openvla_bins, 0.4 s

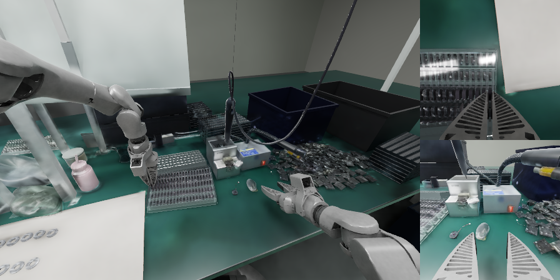R 256 194 703, -22 -4 97, 97 -15 21, 66. L -259 191 752, 0 81 59, -99 9 -12, 6. Base. Camera 640, 0 -84 -55

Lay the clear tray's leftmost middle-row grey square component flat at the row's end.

128 128 128 128 128 128 145 126 119 125 129 128 129 1 128 128 128
